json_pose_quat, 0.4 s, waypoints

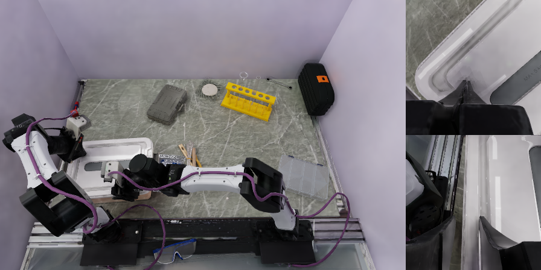R 100 274 167, -7 92 -38, 100 8 1, 30. L 243 404 174, 47 -41 -78, -64 -77 2, 0. Camera -166 9 965, 52 -3 -86, -2 -100 2
{"right": {"position": [0.100, 0.274, 0.167], "rotation": [0.408, -0.562, -0.611, -0.381], "gripper": 0.030}, "left": {"position": [0.243, 0.404, 0.174], "rotation": [0.121, 0.889, -0.316, 0.308], "gripper": 0.000}}

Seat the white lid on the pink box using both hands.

{"right": {"position": [0.103, 0.277, 0.192], "rotation": [0.412, -0.560, -0.608, -0.383], "gripper": 0.029}, "left": {"position": [0.241, 0.412, 0.224], "rotation": [0.115, 0.891, -0.269, 0.347]}}
